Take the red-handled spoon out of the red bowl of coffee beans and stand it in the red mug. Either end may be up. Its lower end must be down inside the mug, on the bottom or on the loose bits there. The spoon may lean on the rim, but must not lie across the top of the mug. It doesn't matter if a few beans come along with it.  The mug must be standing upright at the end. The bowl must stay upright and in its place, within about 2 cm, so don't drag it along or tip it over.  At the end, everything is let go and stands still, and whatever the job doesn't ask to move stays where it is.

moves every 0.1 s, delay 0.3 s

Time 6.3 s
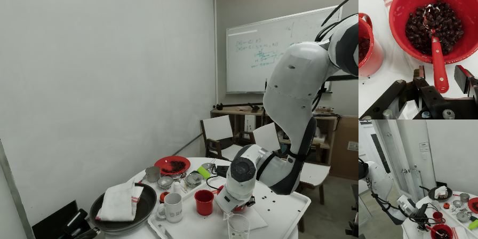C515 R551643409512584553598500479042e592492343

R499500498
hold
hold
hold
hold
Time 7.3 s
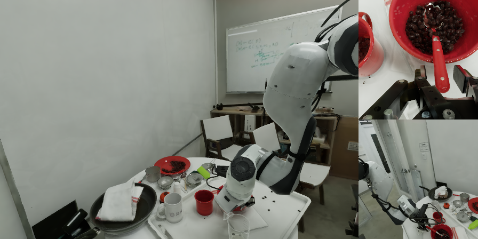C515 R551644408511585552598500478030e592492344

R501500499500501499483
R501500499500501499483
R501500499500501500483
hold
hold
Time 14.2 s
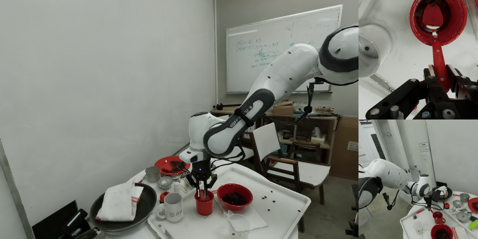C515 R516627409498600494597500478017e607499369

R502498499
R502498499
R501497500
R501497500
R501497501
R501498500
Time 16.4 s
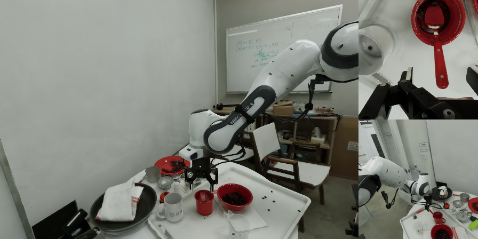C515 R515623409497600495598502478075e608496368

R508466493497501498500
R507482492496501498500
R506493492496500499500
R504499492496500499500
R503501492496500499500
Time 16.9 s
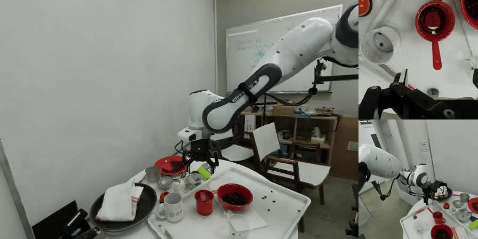C515 R515605411498600498598502478084e612487366

R502500493496500499500
R501499494496500500500
R501499495497500500500
R501499498
hold
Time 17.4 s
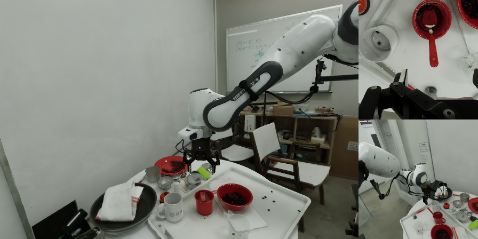C515 R516605410498600496598501478084e613485365

hold
hold
hold
hold
hold
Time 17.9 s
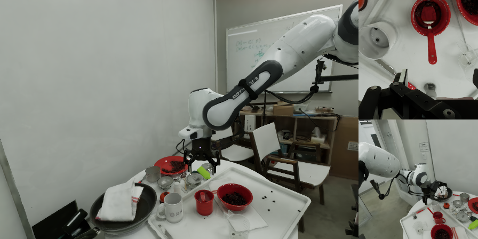C515 R517605409498600494598500478084e613485365

hold
hold
hold
hold
hold
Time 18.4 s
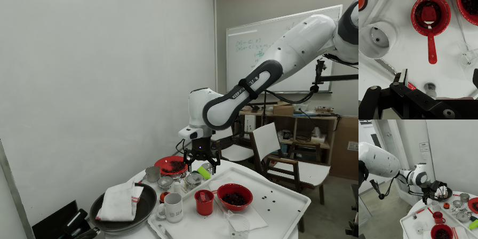C515 R517604409498600494598500478084e613485365

hold
hold
hold
hold
hold
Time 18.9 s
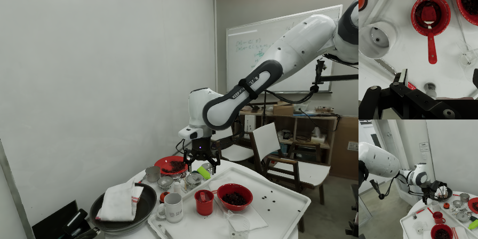C515 R517604409498600494598500478084e613485365

done
